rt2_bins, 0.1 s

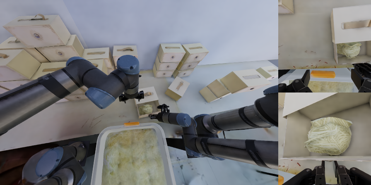R 246 -126 67, 28 48 -83, 15 -88 -46, 21. L 299 34 297, 0 0 -100, 10 -100 0, 87. Camera 89 17 785, 49 -6 -87, -5 -100 4

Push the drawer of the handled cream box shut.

0 128 128 128 128 128 128 254 128 128 128 128 128 128 0
